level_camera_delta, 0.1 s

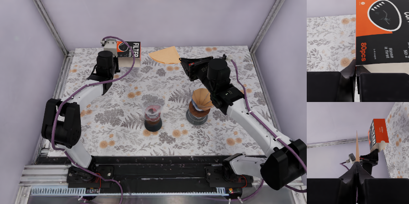R 108 616 556, -36 18 92, 7 98 -16, 0. L -211 764 682, -2 34 94, 100 7 -1, 2. Camera 953, -1 86 51, 100 2 0

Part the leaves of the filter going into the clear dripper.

L485515513507507498498
